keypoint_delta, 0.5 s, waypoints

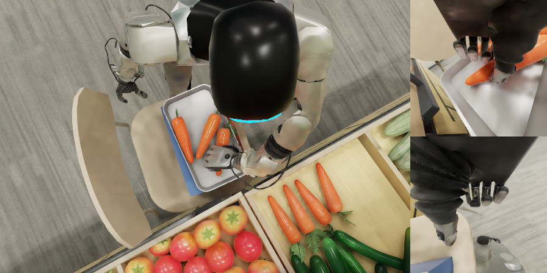R -233 1014 256, 57 78 -24, 82 -57 9, 72, tips -17 -65 142, -16 -158 135, 5 -90 98, 16 -93 90, 31 -98 80. L 44 948 36, 3 99 -17, -97 7 24, 18, tips -11 93 134, -14 124 132, -3 95 93, 11 100 86, 25 101 78. Camera 1159, 0 99 11, 100 0 0

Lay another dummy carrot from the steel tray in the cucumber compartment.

R500500500t500500500 L521458499501496491467502503t500500500i500501500m500500500
